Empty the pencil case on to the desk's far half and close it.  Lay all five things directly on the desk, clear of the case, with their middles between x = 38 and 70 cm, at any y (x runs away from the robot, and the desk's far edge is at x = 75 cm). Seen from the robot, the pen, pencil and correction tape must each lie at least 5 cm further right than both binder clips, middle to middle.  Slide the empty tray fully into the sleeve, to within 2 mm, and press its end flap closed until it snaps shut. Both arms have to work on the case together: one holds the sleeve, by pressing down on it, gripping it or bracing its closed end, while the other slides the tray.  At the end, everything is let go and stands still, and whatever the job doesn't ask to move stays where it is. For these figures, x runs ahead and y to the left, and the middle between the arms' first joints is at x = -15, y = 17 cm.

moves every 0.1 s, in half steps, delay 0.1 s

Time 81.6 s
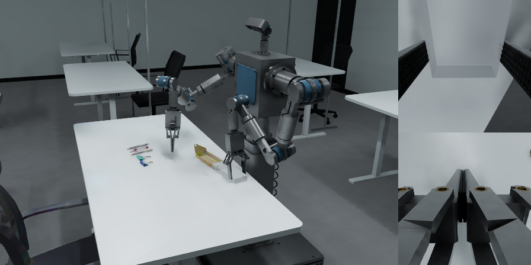C521 R474708732498600495402497480000e490662797 L551718670509599487585499552073e589682653

R594524563510440497500e513520550
R572518553508454496500e510514536
R543510533505474498500e507508522
R516504515503490499500e503504510
R503502503
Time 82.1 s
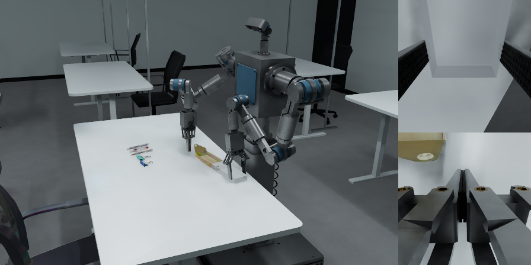C521 R490712742500600500415500447000e492666806 L551718670509599487585499552073e589682653

hold
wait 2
R509502504
R519506507
R524508511
R526508512
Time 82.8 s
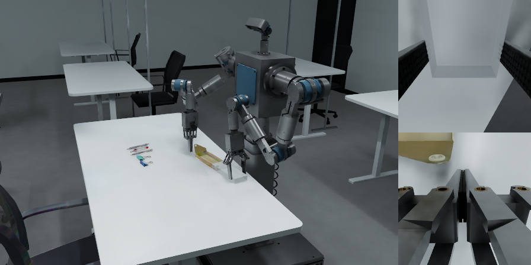C521 R493713743500600500415500447000e494667807 L551718670509599487585499552073e589682653

R526508512
R524508509
R525508507
R526510504
R528510504
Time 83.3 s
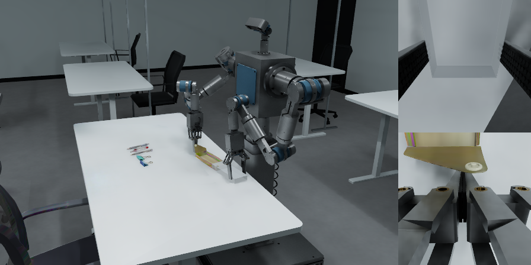C521 R501715746501600500415501447000e497669808 L551718670509599487585499552073e589682653

R518506503e498500506
R515504493e495496496
R517502483
R518502481
R516502480498500499500
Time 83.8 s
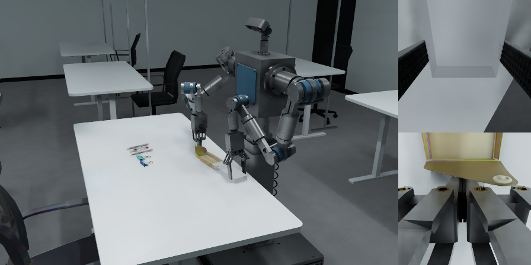C521 R505716743501600500415501447000e498670806 L551718670509599487585499552073e589682653

R517502478496500499500
R517500477
R515500476496500499500
R511500483
R511500483497500497500
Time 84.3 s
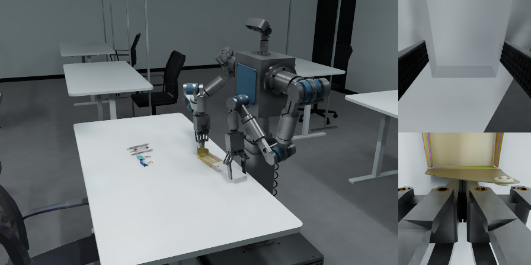C521 R509716739502600498415500447000e500671803 L551718670509599487585499552073e589682653

R515500478
R515500476496500499500
R515500476494500498500e501500492
R515500476495500496500
R510500485
